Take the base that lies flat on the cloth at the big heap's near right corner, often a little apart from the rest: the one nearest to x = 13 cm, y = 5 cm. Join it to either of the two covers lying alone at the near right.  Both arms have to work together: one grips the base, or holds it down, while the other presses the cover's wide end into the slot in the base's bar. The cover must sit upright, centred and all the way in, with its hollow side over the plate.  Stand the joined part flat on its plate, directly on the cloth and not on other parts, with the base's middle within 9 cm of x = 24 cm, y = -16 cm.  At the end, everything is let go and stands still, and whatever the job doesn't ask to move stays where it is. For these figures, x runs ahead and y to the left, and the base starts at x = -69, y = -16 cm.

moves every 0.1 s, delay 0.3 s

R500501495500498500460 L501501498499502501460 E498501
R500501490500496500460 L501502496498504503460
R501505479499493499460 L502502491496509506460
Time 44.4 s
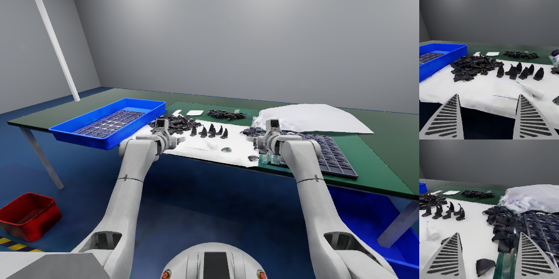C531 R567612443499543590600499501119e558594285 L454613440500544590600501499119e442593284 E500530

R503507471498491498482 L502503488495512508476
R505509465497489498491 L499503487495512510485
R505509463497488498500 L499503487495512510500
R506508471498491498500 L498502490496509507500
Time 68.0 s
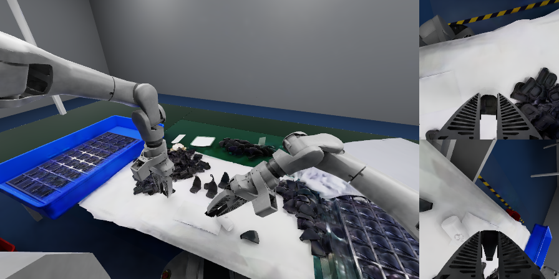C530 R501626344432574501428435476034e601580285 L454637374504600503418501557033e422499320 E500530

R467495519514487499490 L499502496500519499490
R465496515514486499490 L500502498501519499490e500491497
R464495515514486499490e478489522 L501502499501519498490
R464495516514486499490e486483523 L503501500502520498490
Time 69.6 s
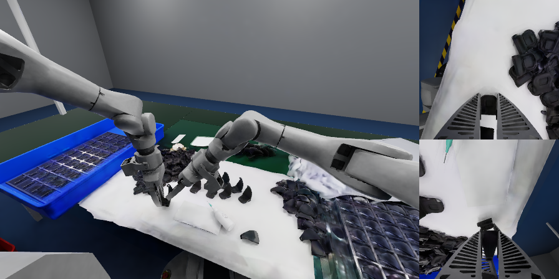C530 R461631365436576507472485405034e579564314 L451642367507600498501501600033e418494317 E500530

R499503503506493500490 L501502499
R498503501505493501490 L501503499
R498501503504496501490 L501503499500502500490
R499502502504496500490 L500502500
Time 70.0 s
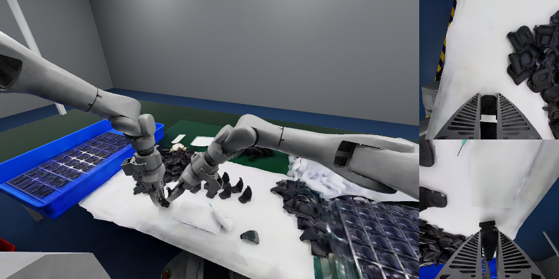C530 R461633365436577507480492402034e581562315 L451642367507600499505501600033e418494317 E500530

R498504501505495500490 L500503500
R498501501504496501490 L500502500
R498498500
R498498501
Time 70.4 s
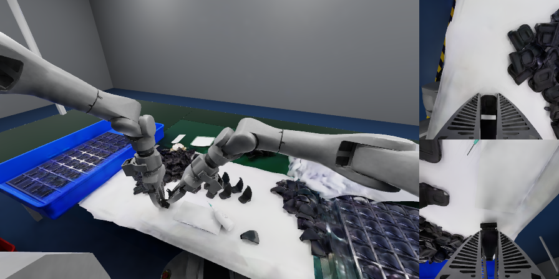C530 R461635366436576507487498401034e582561315 L451643367507600499506501600033e418494317 E500530

R498498500
R498498500
R498499501
R499499501
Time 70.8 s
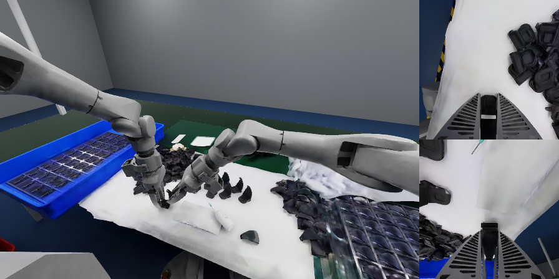C530 R461635366435576507489500401034e583561314 L451643367508600499506501600033e418494317 E500530

hold
hold
hold
hold
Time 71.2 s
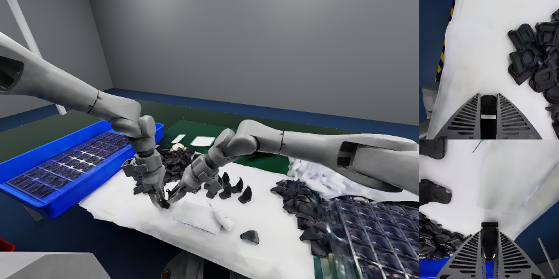C530 R461635366435576507489500401034e583561314 L451643367508600499506501600033e418494317 E500530

R499501500500501500490
R499502500
R500504499
R500504499
R500505499
R500505500
R500505500
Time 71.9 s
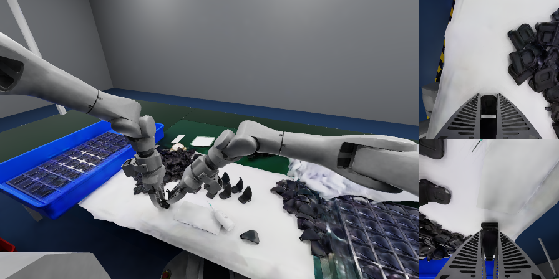C530 R461635366435576508489501401034e583562314 L451643367508600499506501600033e418494317 E500530

R500505500
R500505500
R500505500
R500506499
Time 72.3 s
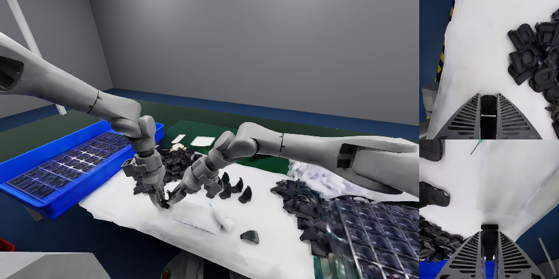C530 R461636366435576508489500401034e583562314 L451643367508600499506501600033e418494317 E500530

R500506500
R499505500
R500505499
R500506499
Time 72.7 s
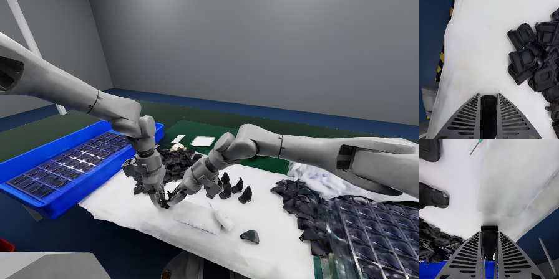C530 R461638366435575508489501401034e583563314 L451643367508600499506501600033e418494317 E500530

R501506499
R501507499
R501508499
R500500500
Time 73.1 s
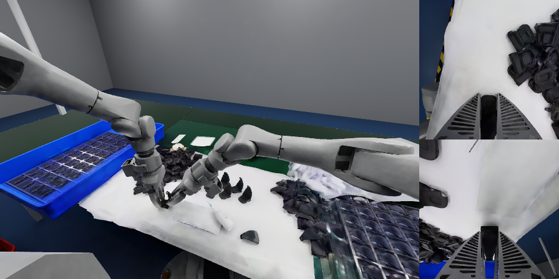C530 R460638366434575508489500401034e582563314 L450643367507600499506501600033e418494317 E500530

R500500500
hold
hold
L501500500500500500522
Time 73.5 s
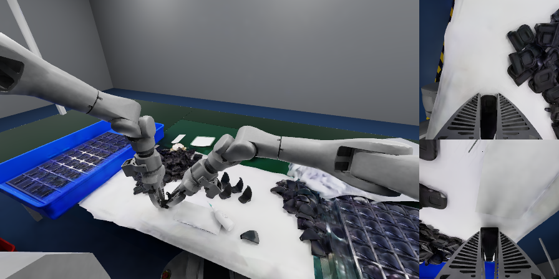C530 R460639366435575508489501401034e582563313 L450643367507600499506500600033e418494317 E500530

L501500500500500500522
L501500500500500500520
hold
hold
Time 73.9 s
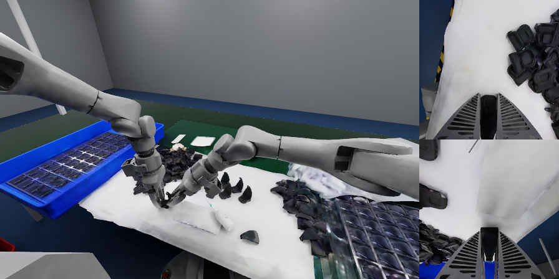C530 R460639366435575508489501401034e582563314 L451643367507600499506500600050e418494317 E500530

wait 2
R501496500 L499496500
R501491500 L499492500
R503479502 L490482501
R504469506 L481475501
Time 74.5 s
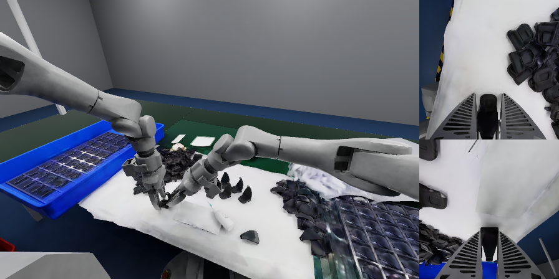C530 R460639366435576508489501401034e582563314 L451643367507600499507500600053e418494317 E500530

R508461509501502501490 L473468505
R512457510 L468466506
R512465509501502500490 L473472507
R509472507 L481478506
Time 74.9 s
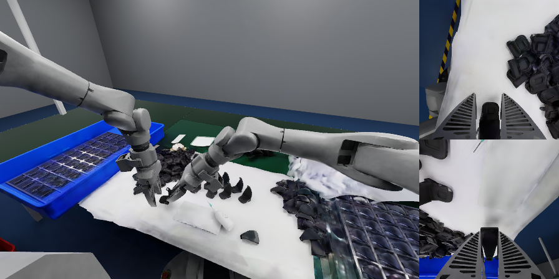C530 R461631366435576508488500401034e583560315 L446636366507600498506502600053e415490313 E500530

R504485504 L489488505
R501493503 L495495505e503495499
R500496501 L497499503e504496501
R500497501 L500497504
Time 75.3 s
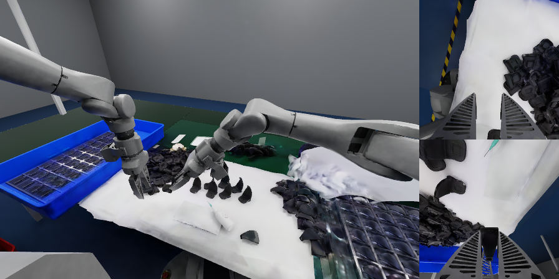C530 R465619369435576510486501401034e586555317 L437626367507600498506501600053e410485307 E500530

R500497501 L500498503
R499497500 L499499502
R499498500
hold
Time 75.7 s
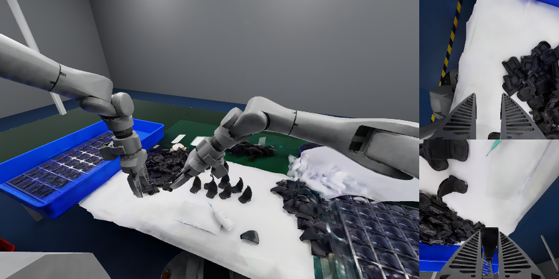C530 R465619369435576510486501401034e587554317 L436626368507600498506501600053e411484307 E500530

hold
hold
hold
hold
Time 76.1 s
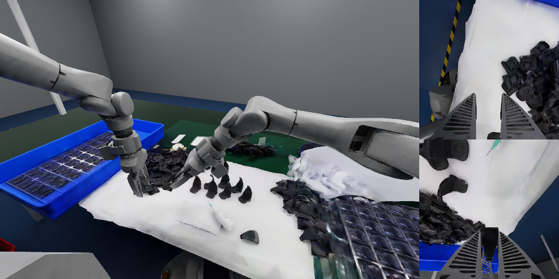C530 R465618369435575510486501401034e588554317 L436626368507600499506501600053e411484307 E500530

R507499505500502500490
R515500511500503500490
R525502516500505500490
R530501519500506500490
R531501520499506500490
R531502520499506500490
R531501521500506500490
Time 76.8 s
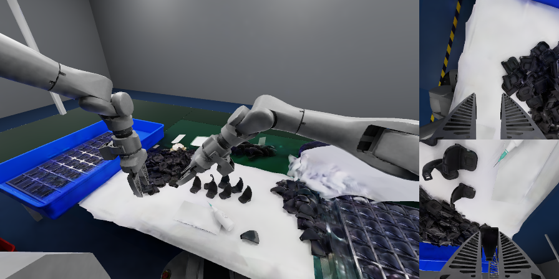C530 R472618374436575513481501402034e591554316 L436626368507600499506501600053e411484307 E500530

R531501520500506500490
R521502513500504500490
R521502513500505500490
R526502517499506500490
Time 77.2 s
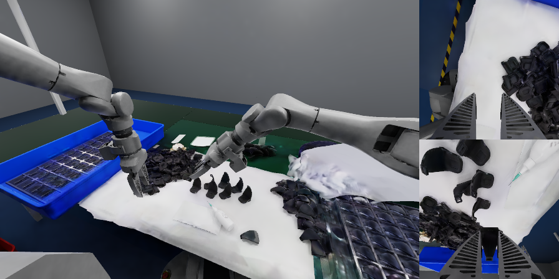C530 R485617383437576518473501404034e597552313 L436626368507600499506501600053e411484307 E500530

R532502520499506500490
R521501513500504500490
R521500516501504500490
R527501519500505500490
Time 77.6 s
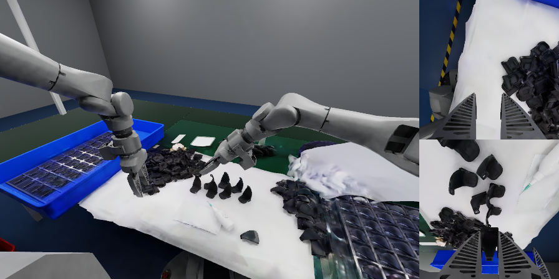C530 R494618389439576522466500406034e601552311 L436626368507600499506501600053e411484307 E500530

R533501522500506500490
R522500516501504500490
R522500516501504500490
R527501519500506500490
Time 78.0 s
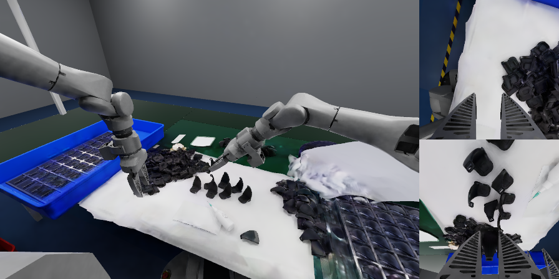C530 R504618395440576526460499408034e604551309 L436626368507600499506501600053e411484307 E500530

R533501523500507499490
R521501514500504499490
R522501515501504499490
R528502519501505500490
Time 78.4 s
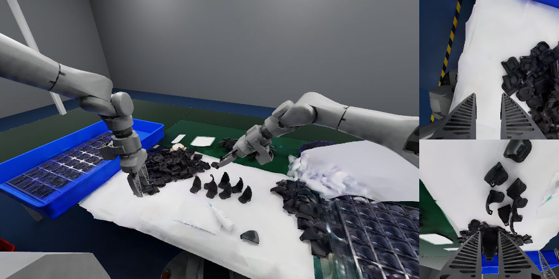C530 R516618403442576530452499412034e606550308 L436626368507600499506501600053e411484307 E500530

R533502522500506500490
R521501514500504500490
R517509513501503499490
R521519515501503499490
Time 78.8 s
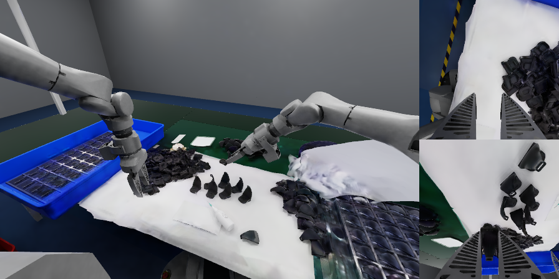C530 R524618408444576534448499415034e607550307 L436626368507600499506501600053e411484307 E500530

R516518509
R508525502
R505534502
R503537499
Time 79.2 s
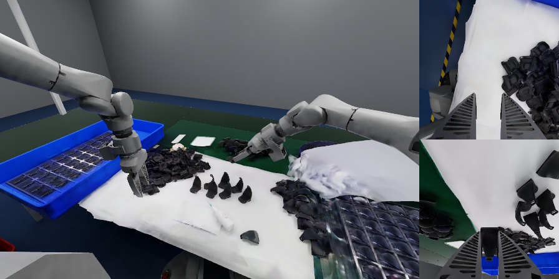C530 R532621414446575537443500418034e607550307 L436626368507600499506501600053e411484307 E500530

R500531498
R500525497
R500521497
R500516497
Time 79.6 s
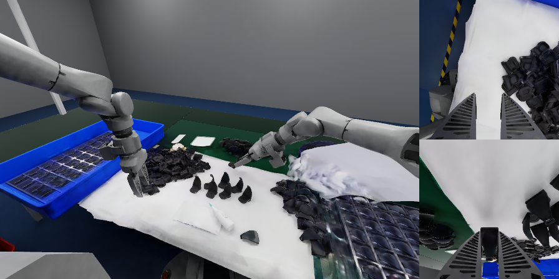C530 R534631416446575538443500418034e605554306 L436626368507600499506501600053e411484307 E500530

R500513497
R500510497
R500508497
R500507498499499499524
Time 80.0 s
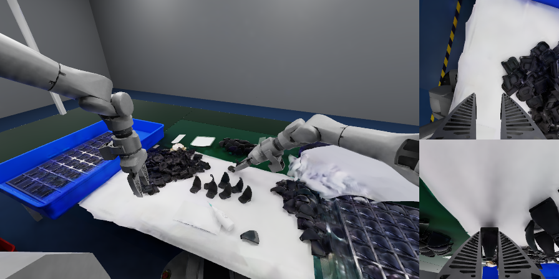C530 R534637416446575537443500418034e604557306 L436626368507600499506501600053e411484307 E500530

R501506498500500499524
R500504499500500500522
R500504498
R500503499
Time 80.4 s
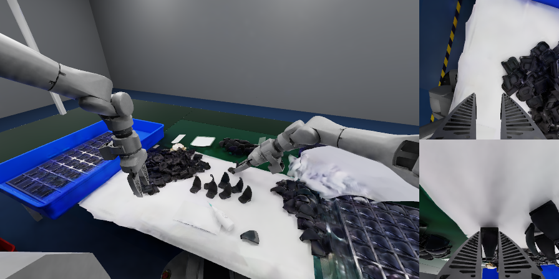C530 R534638415446576537443500418044e604557306 L436626368507600499506501600053e411484307 E500530

R499502499
R499502499
R503495497
R506489495
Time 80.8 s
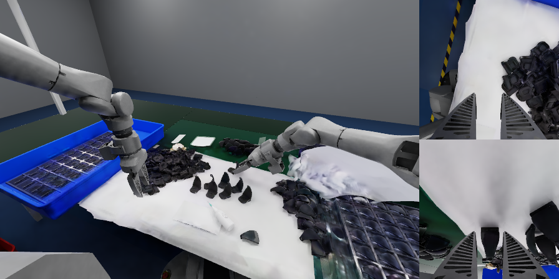C530 R534639416446576537443500418056e604557306 L436626368507600499506501600053e411484307 E500530

R514476492
R519464491
R522461491
R521463491
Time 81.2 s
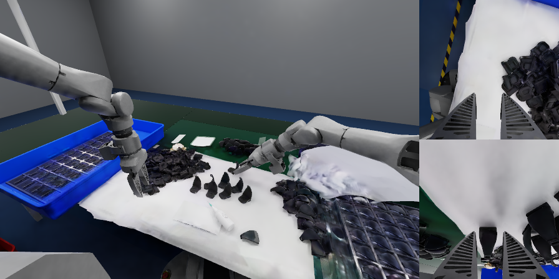C530 R535635413446576536444499417056e607555304 L436626368507600499506501600053e411484307 E500530

R513477496
R506490500
R502497500
R501497501
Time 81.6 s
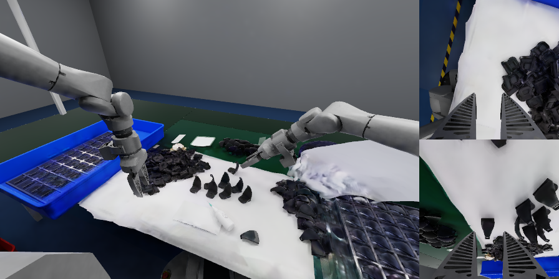C530 R542623409446576537444500417056e613550301 L436626368507600499506501600053e411484307 E500530

R501497501
R501497501
R501498501
hold
hold
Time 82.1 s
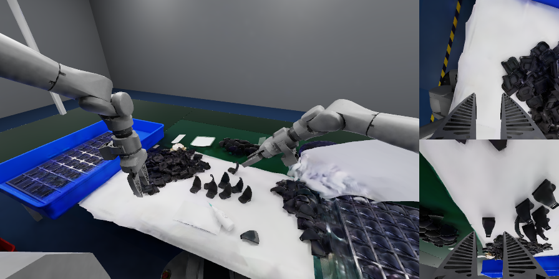C530 R542623409446576537444500417056e614549301 L436626368507600499506501600053e411484307 E500530

hold
hold
hold
hold
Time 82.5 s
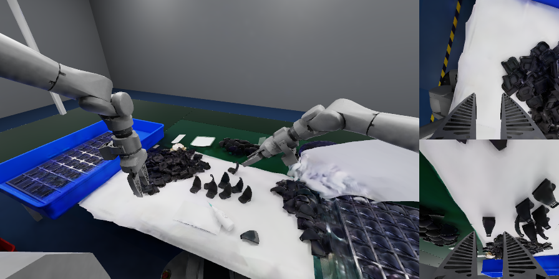C530 R543622409446576537443500417056e614549301 L436626368507600499506501600053e411484307 E500530

hold
hold
hold
hold
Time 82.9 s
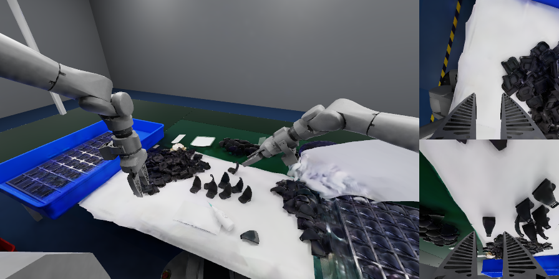C530 R543622409446576537443500418056e614549301 L436626368507600499506501600053e411484307 E500530

hold
hold
hold
hold
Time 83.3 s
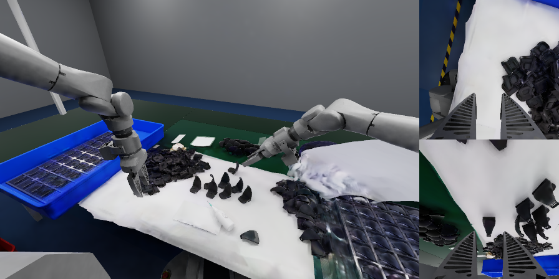C530 R543622409446576537443499418056e614549301 L436626368507600499506501600053e411484307 E500530

done
